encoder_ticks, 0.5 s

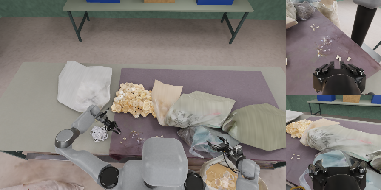R joints -133 52 109 123 49 -33 -52, 295 -444 225, 74 31 -60, 39 -92 0, 88. L joints 155 30 -95 -74 -48 -32 80, 378 250 50, -35 -65 -67, -88 48 -1, 16. Camera -83 27 1350, 55 3 -84, 3 -100 -1
538,2639,3292,3444,2608,1672,1456,88,3814,2384,962,1201,1505,1689,2957,16

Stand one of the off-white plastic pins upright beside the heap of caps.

538,2639,3292,3444,2608,1672,1456,88,3777,2396,1039,1191,1492,1668,2925,15
